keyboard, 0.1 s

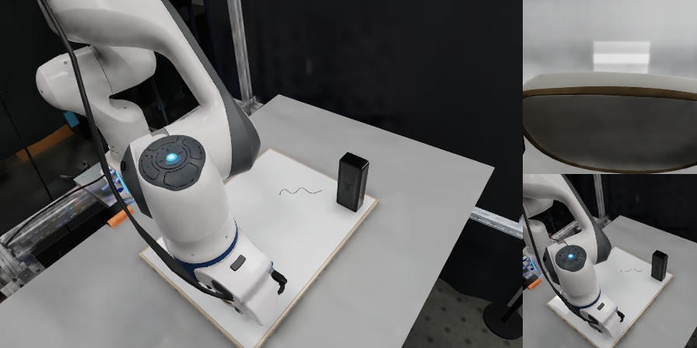R -106 510 276, 2 100 1, 77 -1 -64, 55. Camera 582, -7 68 73, 100 10 0

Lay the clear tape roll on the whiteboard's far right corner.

> d1 f3 x5
